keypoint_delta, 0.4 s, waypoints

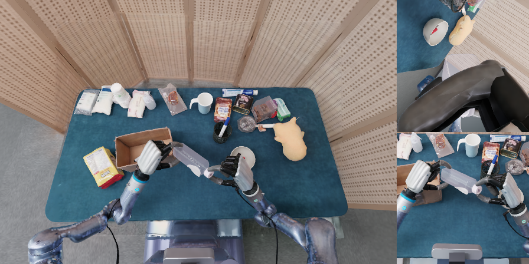R 47 566 75, -99 5 -12, -9 -91 40, 31, tips -12 98 115, -31 126 143, -34 76 91, -46 74 79, -60 76 58. L -60 606 154, 95 29 14, 15 -79 60, 50, tips 4 90 122, 20 138 140, 25 79 87, 42 76 78, 55 78 64. Camera 866, 1 93 36, 100 -1 0

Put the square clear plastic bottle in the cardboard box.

R500500500497472513503528488t500500500i500500500 L499502501494539469509460529t499503497i500497500
